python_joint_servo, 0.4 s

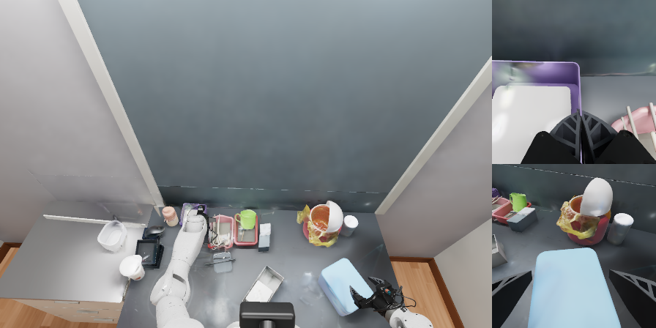R joints 5 49 -30 -121 50 8 34, 265 -411 229, 76 31 -57, 39 -92 1, 89. L joints 50 -66 -55 -49 -47 38 9, 647 291 54, 64 1 -77, 0 -100 0, 2. Camera -61 47 1329, 65 2 -76, 3 -100 1
right.servo_j([0.091, 0.863, -0.529, -2.114, 0.873, 0.148, 0.586])
right.gripper.move(0.089)
left.servo_j([0.870, -1.147, -0.958, -0.854, -0.818, 0.656, 0.160])
left.gripper.move(0.002)

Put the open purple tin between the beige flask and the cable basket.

left.servo_j([0.831, -1.169, -0.942, -0.781, -0.803, 0.632, 0.128])
left.gripper.move(0.000)
